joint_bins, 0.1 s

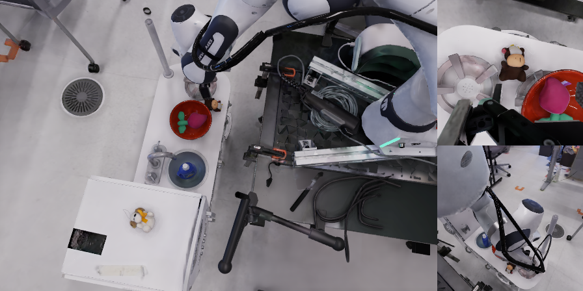R joints -14 59 3 -101 5 148 -33, 535 -91 164, -20 13 -97, -26 95 18, 82. Camera 396 396 1221, 6 -26 -96, -98 -21 0

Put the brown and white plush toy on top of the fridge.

126 130 129 128 128 131 126 238
